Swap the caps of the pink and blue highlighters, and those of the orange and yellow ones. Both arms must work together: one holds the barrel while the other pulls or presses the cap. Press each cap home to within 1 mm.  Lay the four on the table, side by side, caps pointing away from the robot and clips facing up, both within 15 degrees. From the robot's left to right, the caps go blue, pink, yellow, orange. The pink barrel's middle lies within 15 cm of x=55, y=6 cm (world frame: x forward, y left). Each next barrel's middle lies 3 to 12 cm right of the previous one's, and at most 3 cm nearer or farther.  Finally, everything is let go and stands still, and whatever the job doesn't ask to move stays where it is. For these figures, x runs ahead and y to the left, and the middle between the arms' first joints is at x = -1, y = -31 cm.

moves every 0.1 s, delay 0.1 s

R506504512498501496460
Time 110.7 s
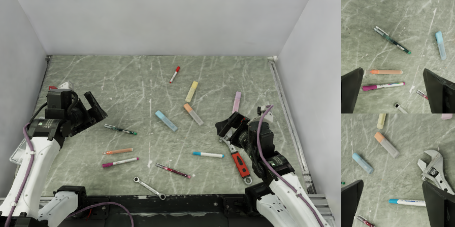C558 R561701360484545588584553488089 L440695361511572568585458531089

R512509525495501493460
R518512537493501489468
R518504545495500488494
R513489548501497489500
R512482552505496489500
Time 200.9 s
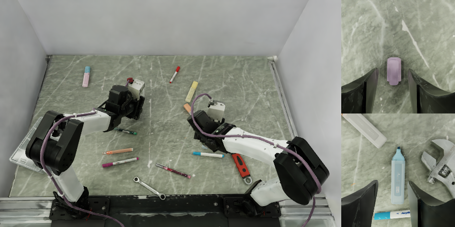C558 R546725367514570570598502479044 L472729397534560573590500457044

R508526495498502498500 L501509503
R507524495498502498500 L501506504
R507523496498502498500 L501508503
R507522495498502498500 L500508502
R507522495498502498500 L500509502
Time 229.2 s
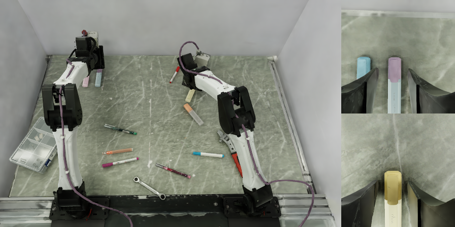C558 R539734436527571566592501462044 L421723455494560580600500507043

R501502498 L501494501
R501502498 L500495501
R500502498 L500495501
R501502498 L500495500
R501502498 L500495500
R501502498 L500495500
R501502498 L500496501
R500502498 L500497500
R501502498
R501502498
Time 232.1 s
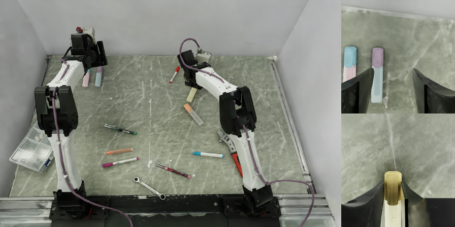C558 R539730433528574562592497462023 L428713449505558581598482507057

R481424507519497523490 L527505481497502486500
R483429512519498521490 L522499489500502489500
R480434509519497525490 L529497483500502484500
R477435510521497529490 L535495481500503481500
R475438505521496533490 L540497475500503477500
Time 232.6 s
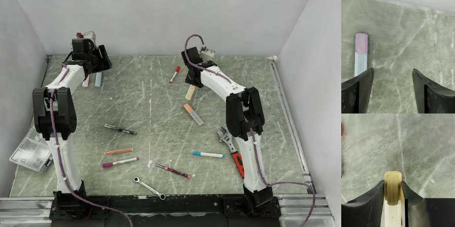C558 R537723429516575564592512463023 L435714442514559580594468507057

R472434505523496536490 L544496473500503475500
R474432513523496530490 L534497483500503481500
R477433519522497523490 L523497494501502487500
R475434518522496525490 L523496493501502486500
R475437510522496528490 L529500483500502482500
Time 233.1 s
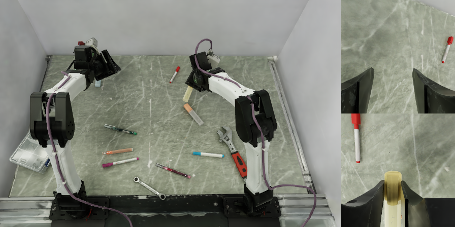C558 R533721426498573568587535465023 L446712434528554579585448506057

R474436503523495533490 L538501473498503477500
R473430504525495536490 L544497472499504475500
R475426512525496530490 L534494484501503481500
R478427517523497523490 L522494494501502488500
R482430520521497517490 L510496502502501494500
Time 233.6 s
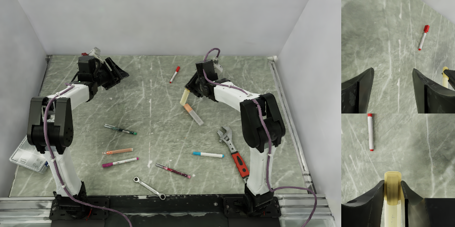C558 R529721421481568571576556467023 L457712425541547578571430506057

R481433512522496521490 L517498493500502489500
R479433506523495526490 L527500482499502484500
R477432500524495532490 L537501473498503478500
R479430505523495528490 L532500480499503483500
R482427511523496522490 L521496492501503488500
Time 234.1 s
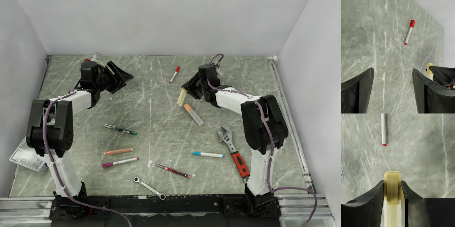C558 R526721419470561574566569470023 L464712419548541578559420506057

R485426515522497516490 L509495501502501494500
R489430514521497513490 L504498502502501497500
R486432507521496518490 L514501492500501491500
R482432501522495525490 L525503481499502485500
R479434496523495531490 L535503473498503479500
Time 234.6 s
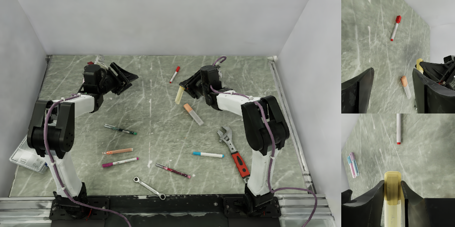C558 R523716419463552577557578474023 L469709418552534578551414504057

R477440494523494533490 L541497471499504476500
R476441493523494534490 L543489473501503474500
R475443493522494534490 L539487476502502474500
R476449493521494532490 L534489479502501476500
R478459493518494528490 L526493486501500480500
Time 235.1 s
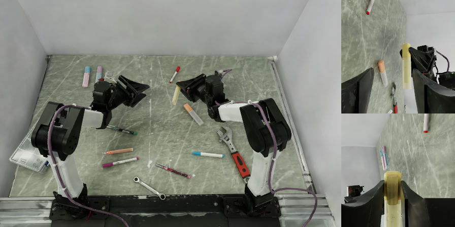C558 R518711416449531581530594483023 L484709405563520575525403504057

R478468491515494523490 L521500491500498485500
R479469491514495519490 L516506495498498489500
R481467492514496516490 L514510496497497491500
R484468493513496514490 L511512498497497493500
R486471494512497512490 L509515499496497495500
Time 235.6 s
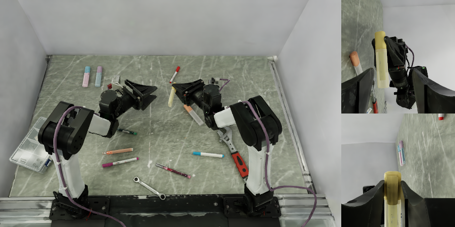C558 R513712414443518581512598487023 L493703400568505573507400501057

R488473494512497510490 L507517499496497497500
R489475494511497509490 L507517500496498497500
R489476494511497509490 L507518499496498498500
R490476494511498509490 L507520499496498498500
R491476494510498508490 L505520500496498499500
